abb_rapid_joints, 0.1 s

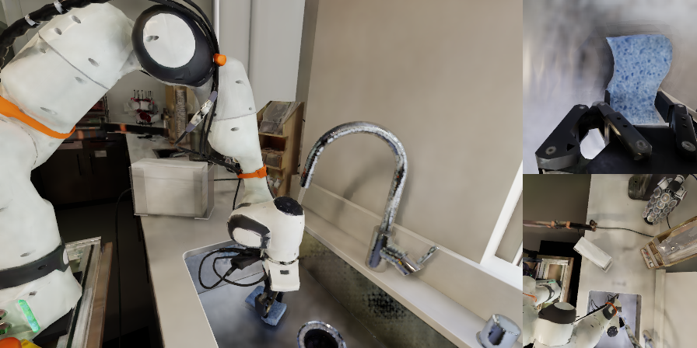R joints -7 43 -2 -125 34 166 24, 502 -97 -146, 2 12 -99, 92 39 7, 61. Camera 207 -533 422, 45 84 -31, 89 -46 6
MoveAbsJ [-7.3,43.3,-2.1,-124.5,34.3,166.3,24.2], vmax, fine, tool0;
g_MoveTo 60.6;

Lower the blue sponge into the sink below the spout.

MoveAbsJ [-5.9,45.0,-3.5,-122.1,33.8,165.8,26.2], vmax, fine, tool0;
g_MoveTo 20.2;
